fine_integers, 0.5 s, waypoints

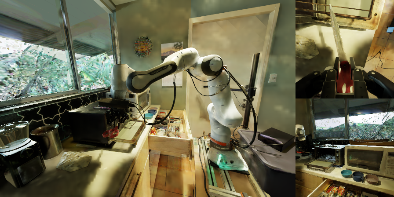R 582 313 204, 13 6 -99, -96 -25 -14, 23. Camera 197 765 486, 37 -90 -22, -93 -37 -4
58222,31315,20437,-23854,18363,-1041,2253

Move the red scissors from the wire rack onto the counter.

60175,43464,10228,-23668,18714,-1386,31
